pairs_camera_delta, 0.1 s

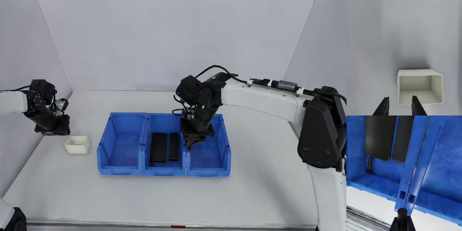R 51 94 703, -26 70 67, 95 6 31, 9. L -414 63 802, 0 43 90, 100 2 -1, 28. Camera 675, 0 -76 -66

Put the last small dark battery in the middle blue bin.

R: position x=-40 y=-7 z=-5 rotation rx=-1.6 ry=+1.9 rz=+5.7 grip=-9 | L: position x=+0 y=+0 z=+0 rotation rx=+0.0 ry=-0.1 rz=+0.0 grip=-1
